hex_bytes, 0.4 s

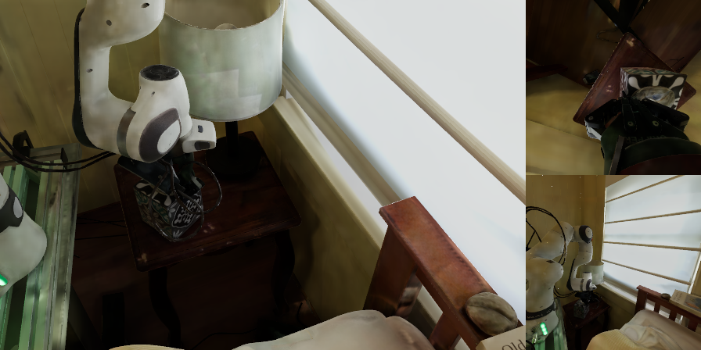R -181 843 735, 0 100 1, -81 0 58, 4. Camera 682, 0 72 69, 100 0 0

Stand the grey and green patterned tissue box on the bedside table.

8047FA7F78008257E8813
